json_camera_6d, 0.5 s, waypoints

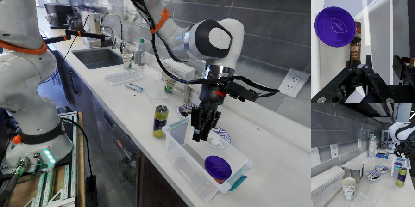R 140 106 475, -23 97 9, -72 -11 -68, 40. Camera 514, 9 -82 -56
{"arm": {"position": [0.140, 0.106, 0.475], "rotation": [0.652, 0.225, -0.724, -0.721, -0.112, -0.684], "gripper": 0.040}}

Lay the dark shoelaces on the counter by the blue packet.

{"arm": {"position": [0.122, 0.228, 0.549], "rotation": [0.672, 0.192, -0.715, -0.713, -0.094, -0.695], "gripper": 0.040}}
